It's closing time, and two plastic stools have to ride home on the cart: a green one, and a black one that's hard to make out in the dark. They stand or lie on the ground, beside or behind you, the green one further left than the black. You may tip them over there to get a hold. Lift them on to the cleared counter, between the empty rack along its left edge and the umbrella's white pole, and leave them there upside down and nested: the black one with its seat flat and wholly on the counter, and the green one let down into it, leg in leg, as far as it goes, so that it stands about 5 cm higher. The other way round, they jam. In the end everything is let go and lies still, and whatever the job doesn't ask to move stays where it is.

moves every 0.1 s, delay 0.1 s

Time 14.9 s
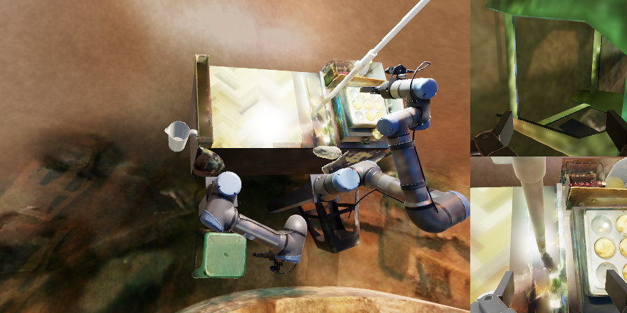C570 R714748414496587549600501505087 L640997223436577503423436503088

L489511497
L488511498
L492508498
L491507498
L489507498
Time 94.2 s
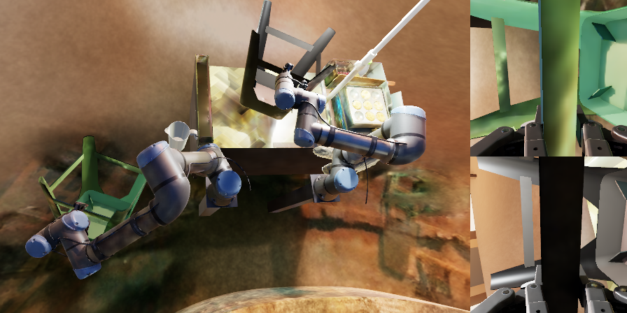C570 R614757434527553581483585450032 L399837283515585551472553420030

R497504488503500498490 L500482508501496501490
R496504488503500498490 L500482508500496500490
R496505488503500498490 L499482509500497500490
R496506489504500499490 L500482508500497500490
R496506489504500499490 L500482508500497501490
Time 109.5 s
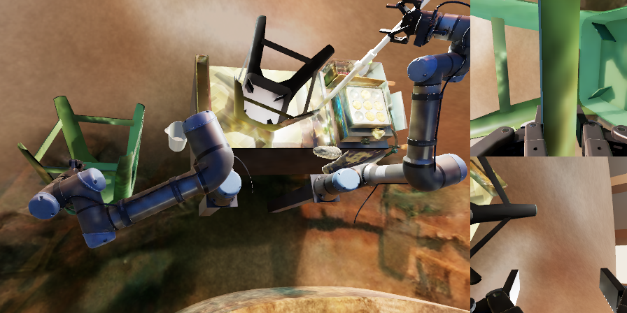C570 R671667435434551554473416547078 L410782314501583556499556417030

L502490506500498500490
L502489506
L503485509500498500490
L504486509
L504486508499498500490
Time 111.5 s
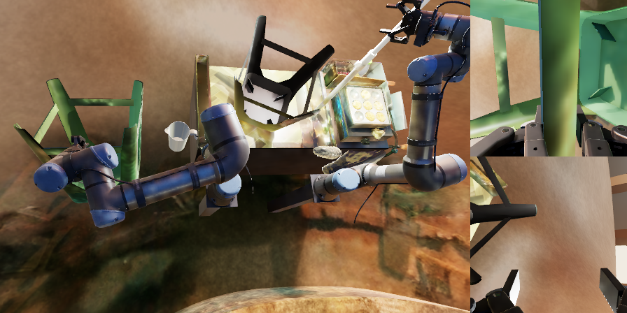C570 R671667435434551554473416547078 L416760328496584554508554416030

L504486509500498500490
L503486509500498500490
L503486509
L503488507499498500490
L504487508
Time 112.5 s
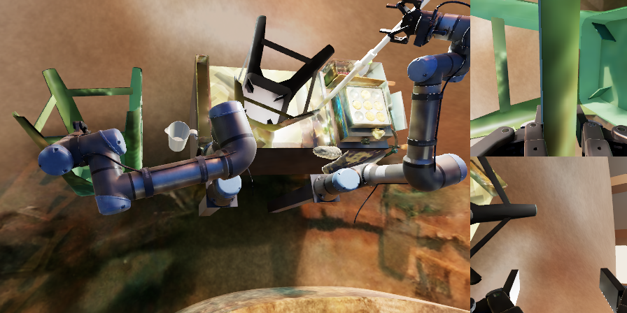C570 R671667435434551554473416547078 L420748335494585553513553416030

L504486508500498500490
L503488507
L503488508500498501490
L504488508
L504486509499498501490
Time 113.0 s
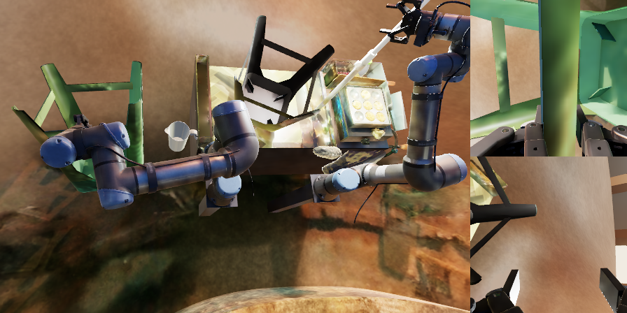C570 R671667435434551554473416547078 L422743339492585552515553416030

L504487509
L504486509500498500490
L505486509
L505486509500498500490
L504488508
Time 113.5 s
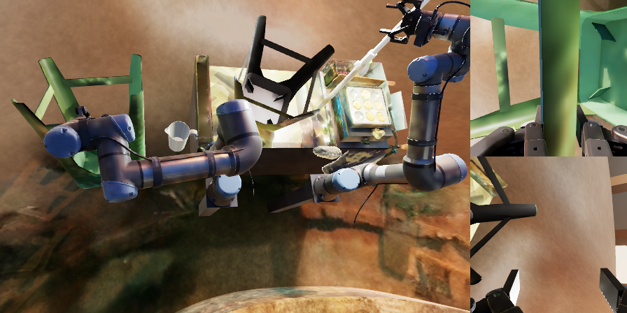C570 R671667435434551554473416547078 L424737343491585552517553417030

L504488507499498500490
L504488508
L505487509500498500490
L505487509500498501490
L505486509
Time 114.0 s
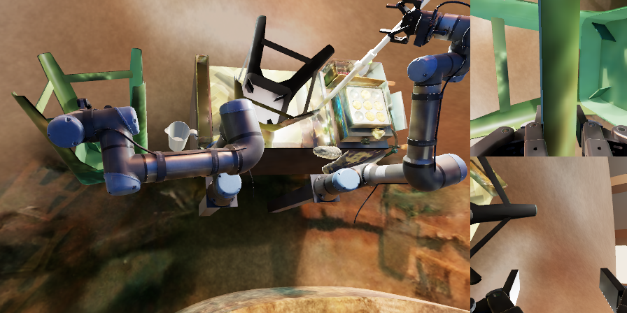C570 R671667435434551554473416547078 L427732347489585551519552417030

L504486509499498501490
L504486509
L504489507
L504488507500499500490
L505489508
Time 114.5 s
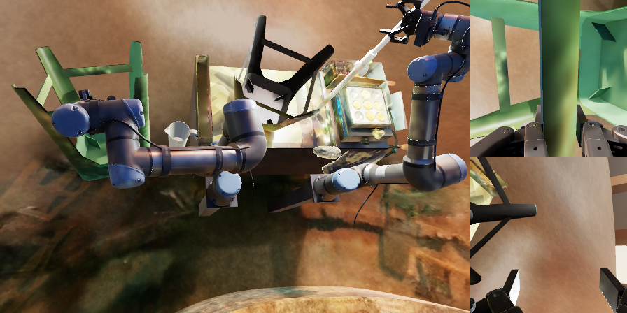C570 R671667435434551554473416547078 L429726350488586550520552417030

L506487510500498500490
L506487509
L505487509500498501490
L505487509499498501490
L505487509
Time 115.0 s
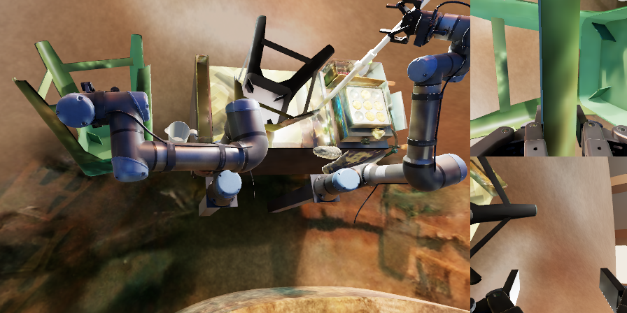C570 R671667435434551554473416547078 L431720354486586550522552417030

L504489507499498500490
L505489507
L505489508
L506487509500499500490
L506488510
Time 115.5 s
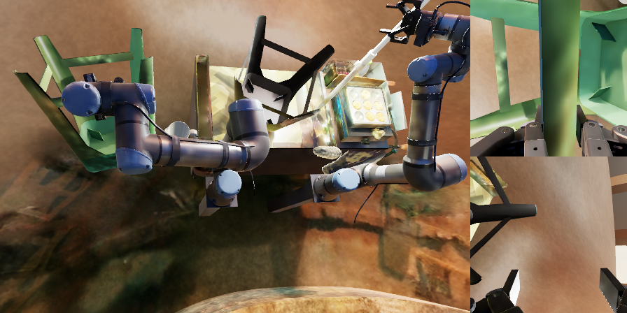C570 R671667435434551554473416547078 L434715358485586549524551417030

L506489509500498500490
L507487509
L506487509500498500490
L505489508
L505491508500498500490
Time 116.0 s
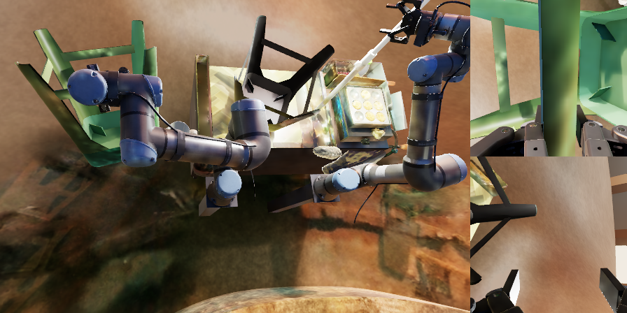C570 R671667435434551554473416547078 L437710362484586548526551418030

L506491508
L507489509
L507488509500499500490
L507489509
L507488510500498500490
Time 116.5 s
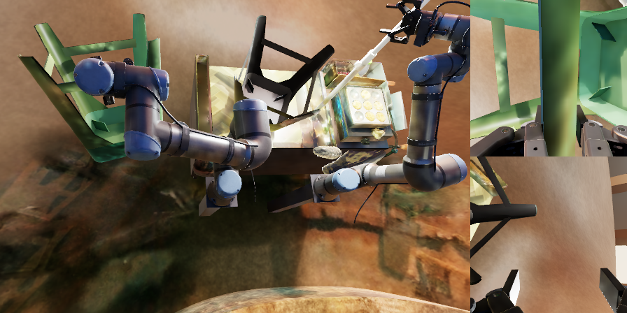C570 R671667435434551554473416547078 L440705366483586548528551419030

L507489509
L505491508
L506490508499499500490
L507490509
L507491509500498499490
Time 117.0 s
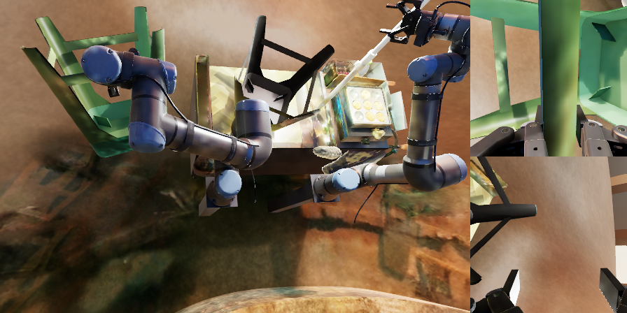C570 R671667435434551554473416547078 L444700370482586547529551419030

L507491509
L507490509
L508489510500499500490
L507491509
L506492508
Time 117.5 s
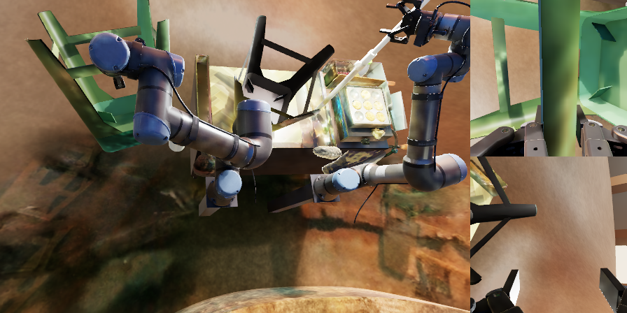C570 R671667435434551554473416547078 L448696374482586547531551420030

L506492508500499500490
L506492509
L507491510500498500490
L508490509
L508491509
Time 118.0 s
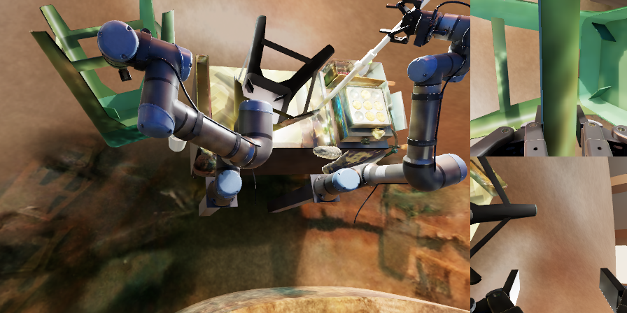C570 R671667435434551554473416547078 L451691378481586547532551420030

L508491509500499500490
L508491510
L506492508
L506492508501499500490
L506492508
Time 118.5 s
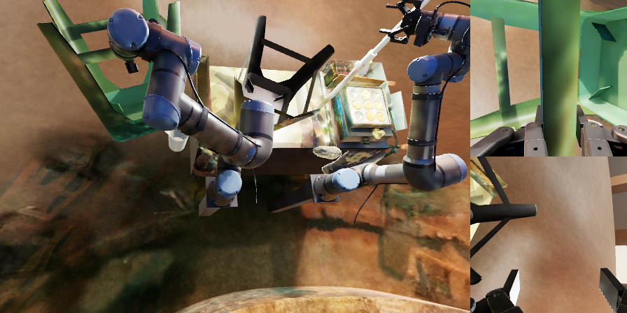C570 R671667435434551554473416547078 L456687382480586547533551421030

L509492510
L509490510
L508492509500499500490
L508491509
L509492510501498500490
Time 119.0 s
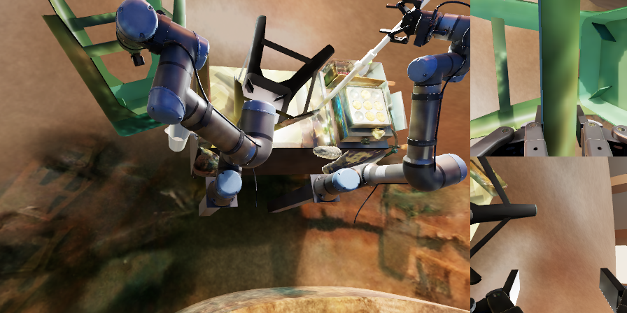C570 R671667435434551554473416547078 L460683386479586547534552421030

L507492509
L507493508
L508491508
L509492509
L508492510501499500490
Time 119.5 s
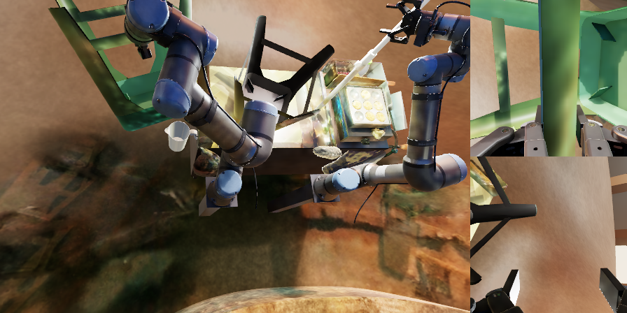C570 R671667435434551554473416547078 L464679390479585548535552422030

L508492509
L508491509
L509490509500499501490
L507493509
L507493508
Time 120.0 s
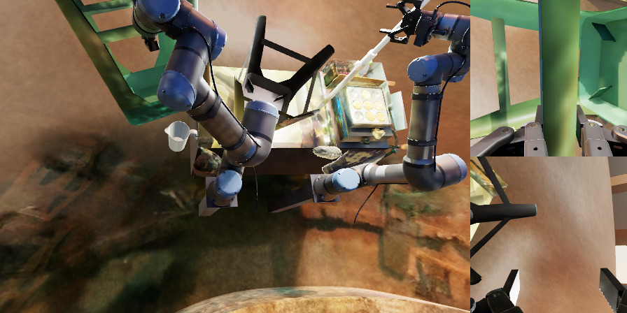C570 R671667435434551554473416547078 L469675394478585548536553423030

L508492508501500501490
L509492509
L509492510502499501490
L510491510
L509492509
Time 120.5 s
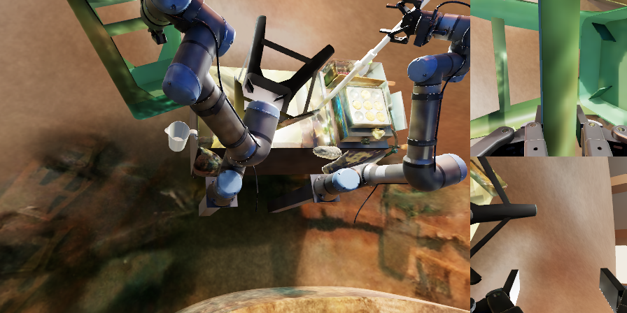C570 R671667435434551554473416547078 L474672398477584549536555424030

L510491509
L507494508501499500490
L508494508
L508493508501499501490
L511491509
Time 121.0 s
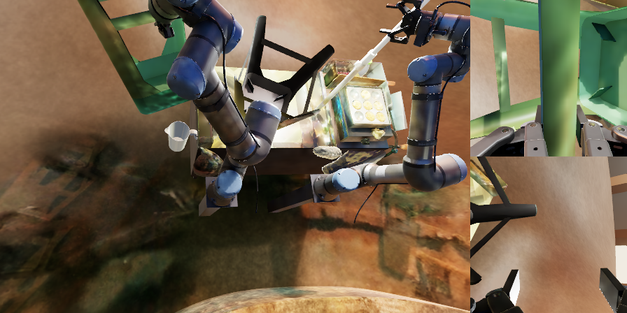C570 R671667435434551554473416547078 L478668401476583550537556426030

L509493509501500501490
L509492509
L510493509502499501490
L511491509
L508494508
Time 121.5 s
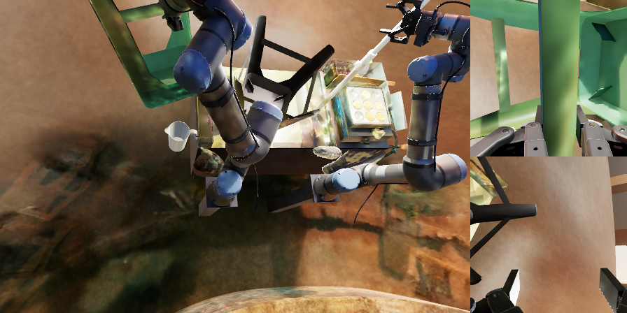C570 R671667435434551554473416547078 L484665405474582551537557427030

L509493508
L509495508501500500490
L511493509
L510493508502500501490
L511492509
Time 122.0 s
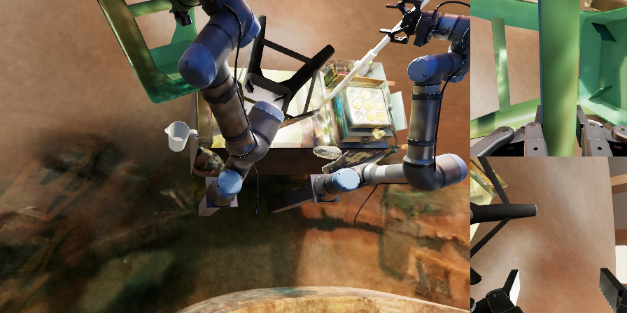C570 R671667435434551554473416547078 L489662409474581553536559428030

L510494509501499501490
L512492509501499501490
L509495507
L509494507502500501490
L510495508
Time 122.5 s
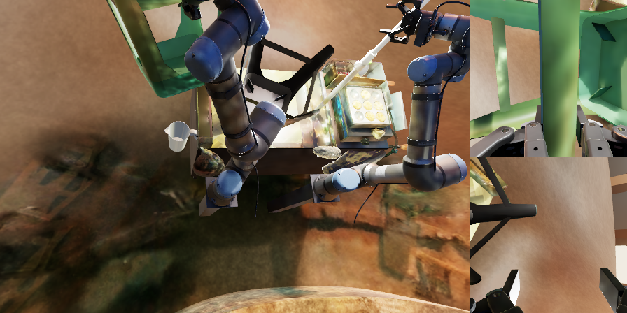C570 R671667435434551554473416547078 L494659412472580554536561429030

L512494508
L512493508501500501490
L511494508
L512494509502500501490
L512494508
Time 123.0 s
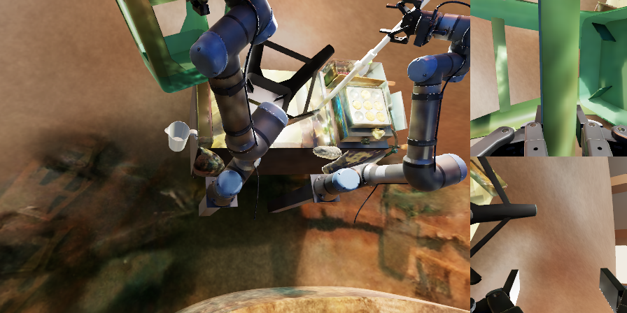C570 R671667435434551554473416547078 L500656415472578555536562430030

L510496507
L511495506501501501490
L511497506
L513496507502501501490
L514495506
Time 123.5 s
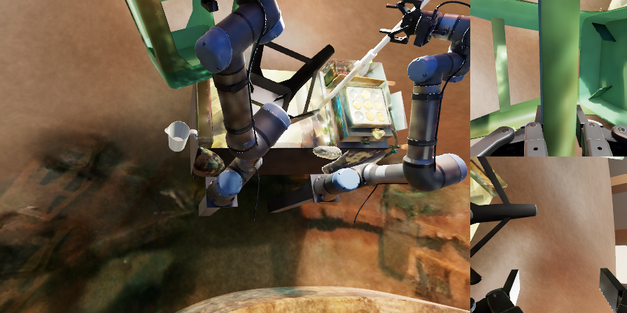C570 R671667435434551554473416547078 L506654418472577557534564431030

L514496507502501500490
L514495506
L513496507501502500490
L511497506
L511498506
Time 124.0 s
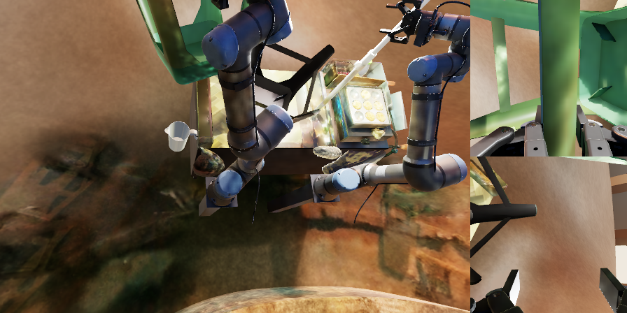C570 R671667435434551554473416547078 L513652420473576559533565432030

L512498505501502500490
L515499506
L515498505501503501490
L516497505
L514498504500503501490
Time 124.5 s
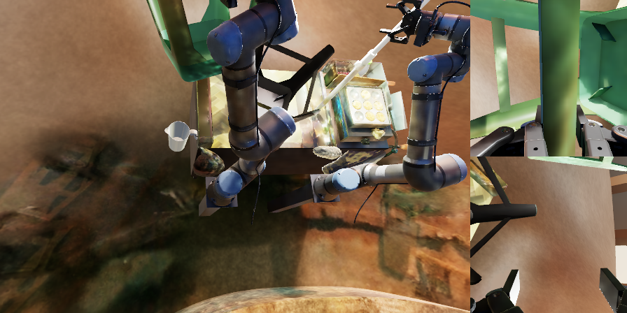C570 R671667435434551554473416547078 L520651422475575561531566431030

L515498505
L512499505500502500490
L513499505501502500490
L513499504501503500490
L515499504501504500490
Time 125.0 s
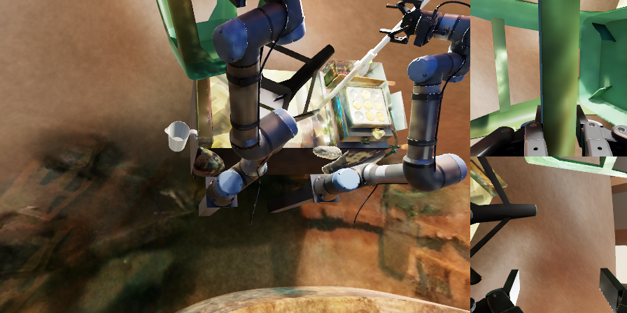C570 R671667435434551554473416547078 L526651424477575562528566430030

L515497504500504501490
L515498504500504501490
L516499504500504501490
L515500504500504500490
L513498503501503500490
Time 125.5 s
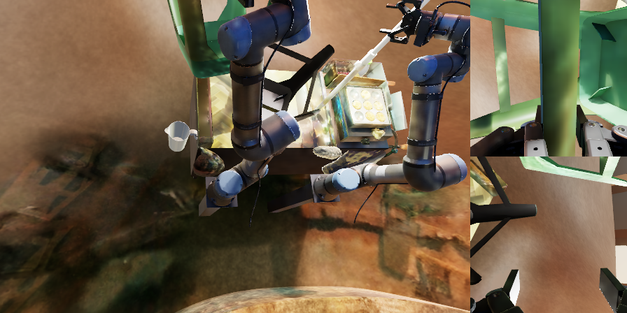C570 R671667435434551554473416547078 L534650425480575563523566429030

L513498503501503500490
L513500504500504500490
L516499504500505501490
L516499503500505501490
L516500504500504500490
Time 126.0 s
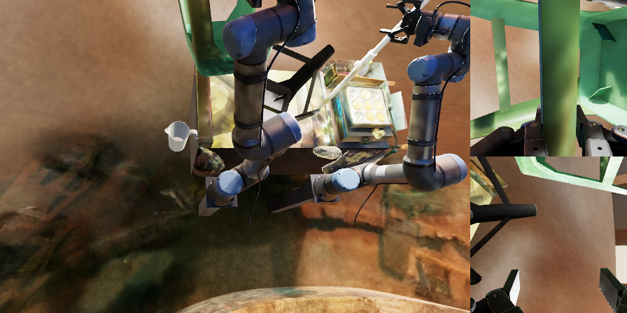C570 R671667435434551554473416547078 L540650426484575565518567428030

L516498503501504500490
L516499504501504500490
L512500504501504501490
L513498502500504501490
L514499502500504501490
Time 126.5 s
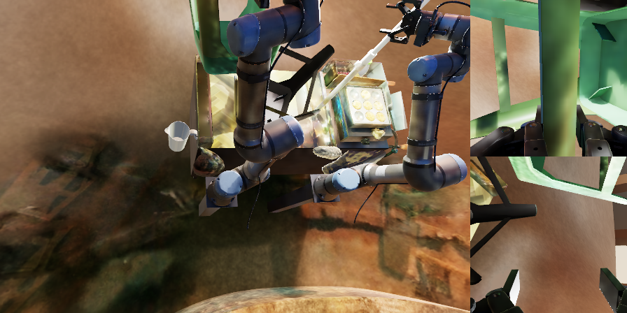C570 R671667435434551554473416547078 L547650427488574566513567427030

L517499503500505500490
L516501503500505500490
L516498502501505500490
L516500503500505501490
L516499503501505501490
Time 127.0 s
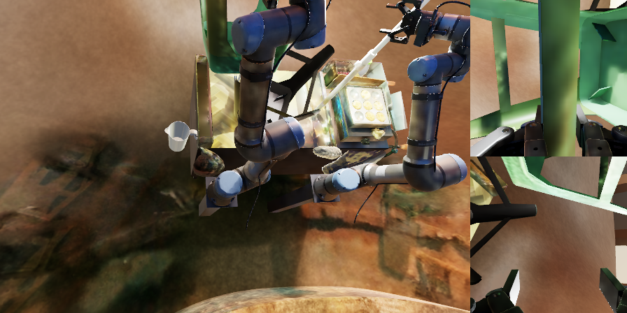C570 R671667435434551554473416547078 L555650427493574567508567426030

L514499502500504501490
L512500502500503500490
L514499501500504500490
L515501502500505500490
L517500501500505500490
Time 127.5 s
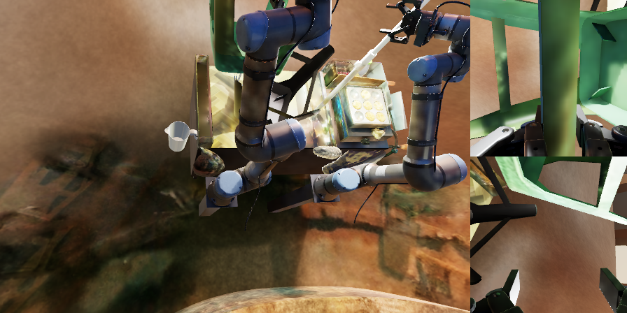C570 R671667435434551554473416547078 L562649427497574567502567426030

L517500501500505500490
L517500501500504500490
L515501502500505500490
L513501502500504500490
L513500502501504500490
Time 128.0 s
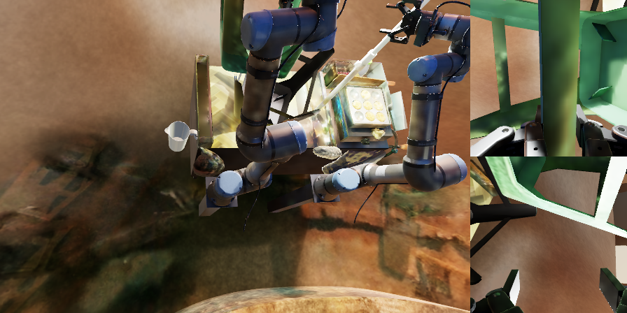C570 R671667435434551554473416547078 L569649427502574567497567426030

L515500501500504500490
L516500500500504500490
L516499499500504500490
L516501500500504500490
L516499500501504500490
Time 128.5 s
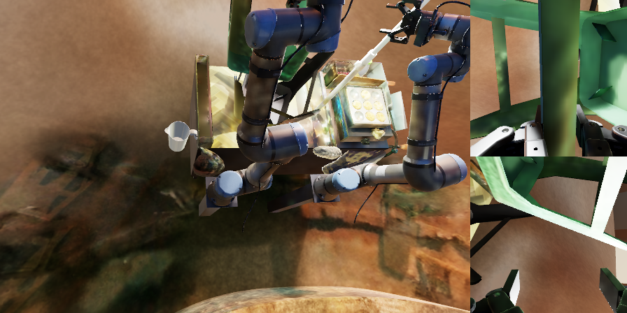C570 R671667435434551554473416547078 L576650427506574567492567426030

L517499500501504500490
L513499500501503500490
L514499499501503500490
L513500499500503501490
L516500498500504500490
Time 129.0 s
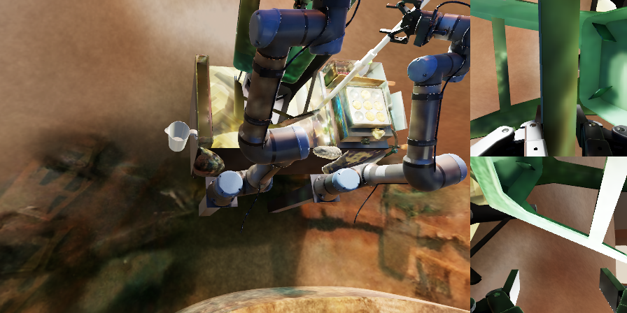C570 R671667435434551554473416547078 L583650426510574567488567427030

L516500498500504500490
L516502499501504500490
L517500499501504501490
L515501498501503500490
L513500499500503500490
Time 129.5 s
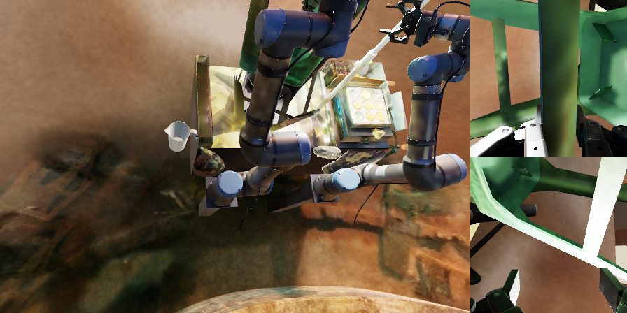C570 R671667435434551554473416547078 L591650424514574566483568428030

L512504499
L513504498500503500490
L514508498
L514505497501503500490
L513505497
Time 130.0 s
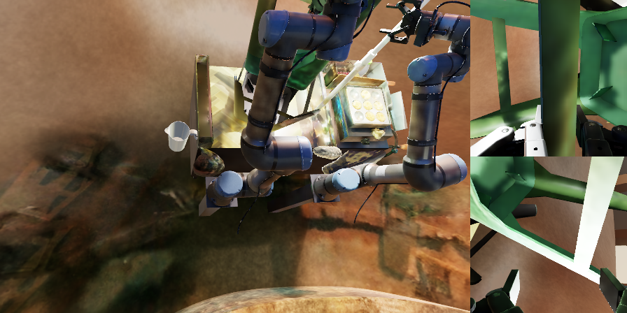C570 R671667435434551554473416547078 L597653423517574565481567429030

L511505498500502500490
L510505498500502500490
L509504499
L508504499500502500490
L506503499
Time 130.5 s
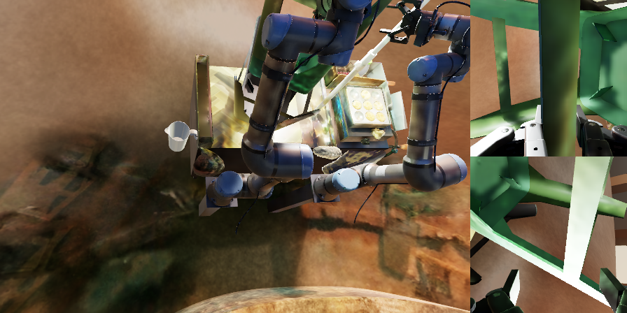C570 R671667435434551554473416547078 L602655422519574564478567429030

L505504499
L505505499500501500490
L504504500
L504503500
L504502500
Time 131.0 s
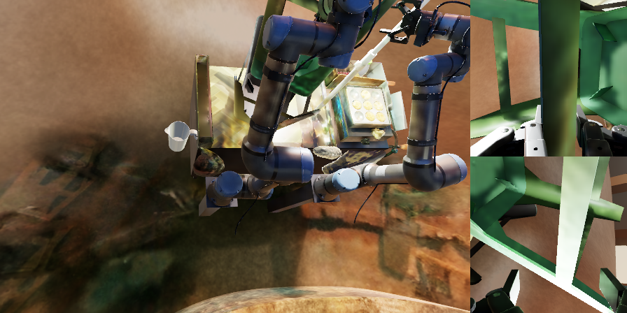C570 R671667435434551554473416547078 L604657421520575564477567429030

L503502500500501500490
L502502500
L502502500
L502503500
L502502501
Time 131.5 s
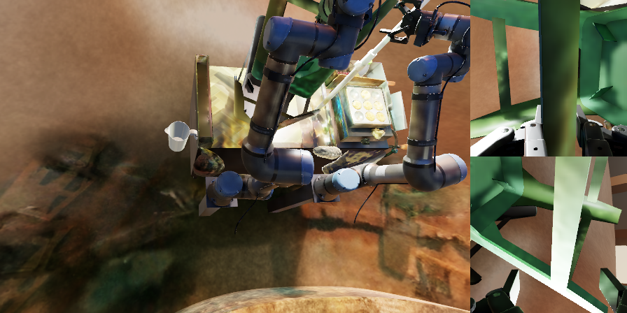C570 R671667435434551554473416547078 L606659421521575563476566429030

L502501501
L501501501
L501501500
L501501500501501500490
L502501500
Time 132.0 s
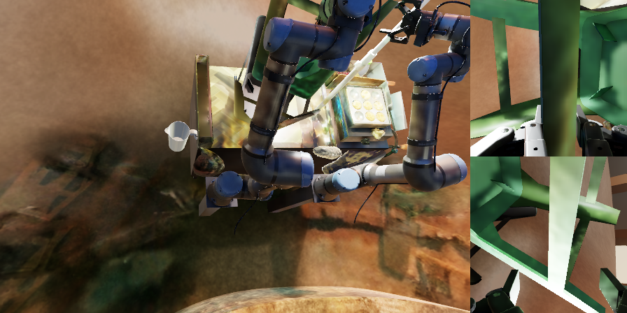C570 R671667435434551554473416547078 L606660420521575563476566429030

L502501500
L501501501
L501501501
L502501501
hold
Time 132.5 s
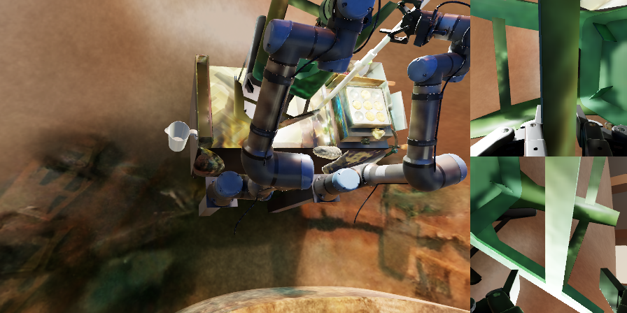C570 R671667435434551554473416547078 L607661420522574563476567430030

hold
hold
hold
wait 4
R495503502500501500509
R490505504500501500509
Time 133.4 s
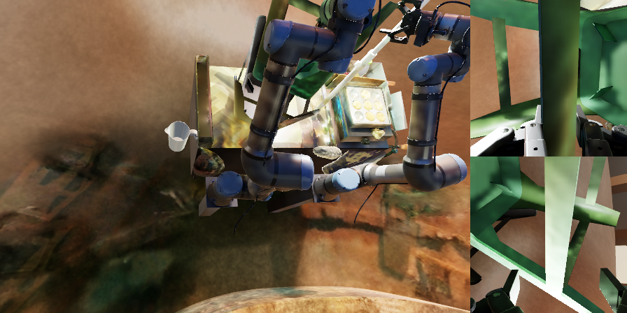C570 R671667435434551554474416547079 L608661420522574564476567430030

R486507506500500500508
R487506506
R487508507500500500488
R488508507500501500488
R489508507500501500489
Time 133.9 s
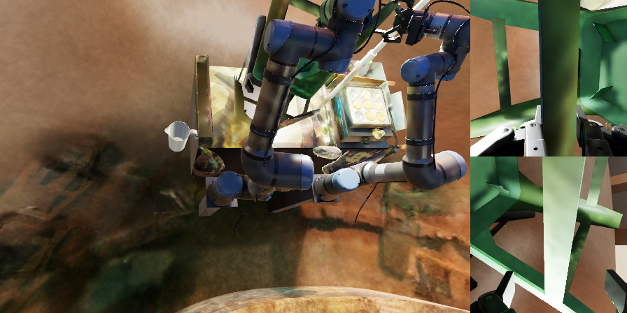C570 R666670438434551555474416547081 L608661420522574564476567430030

R490506506
R491506506
R491506505
R494505504
R495504503500500500489
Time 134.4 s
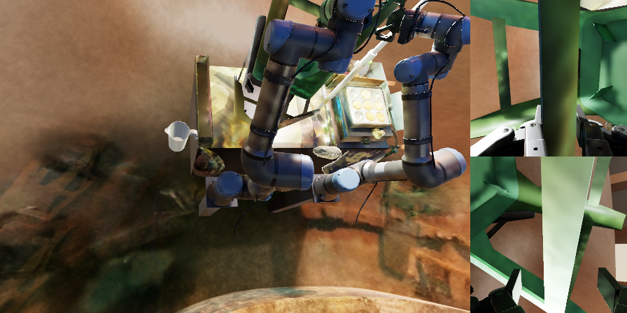C570 R662672440434551555474416547075 L608661420522574564476567430030

R496504504500500500489
R495504504500500500489
R495504504
R495504504
R495504504
